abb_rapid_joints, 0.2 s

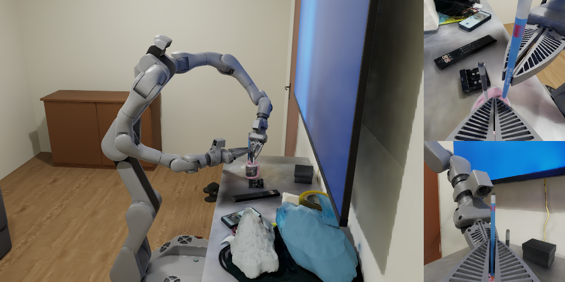R joints -87 1 -10 -106 -6 20 28, 439 42 156, 79 61 0, 61 -79 0, 6. L joints -45 39 141 -76 -58 -22 -49, 469 58 95, -19 -64 -74, -96 29 0, 0. Base. Camera 460 -1829 887, -10 93 -34, 99 11 0
T_ROB_R: MoveAbsJ [-86.9,0.5,-9.6,-106.4,-6.5,20.2,27.8], vmax, fine, tool0;
T_ROB_R: g_MoveTo 6.1;
T_ROB_L: MoveAbsJ [-45.1,38.9,140.9,-76.2,-58.0,-21.7,-48.9], vmax, fine, tool0;
T_ROB_L: g_MoveTo 0.0;
Set_base [0.0,0.0,0.0];

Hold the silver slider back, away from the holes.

T_ROB_R: MoveAbsJ [-86.9,0.5,-9.6,-106.2,-6.5,20.2,27.8], vmax, fine, tool0;
T_ROB_R: g_MoveTo 0.0;
T_ROB_L: MoveAbsJ [-45.0,38.9,140.9,-76.2,-58.0,-21.8,-48.9], vmax, fine, tool0;
T_ROB_L: g_MoveTo 0.6;
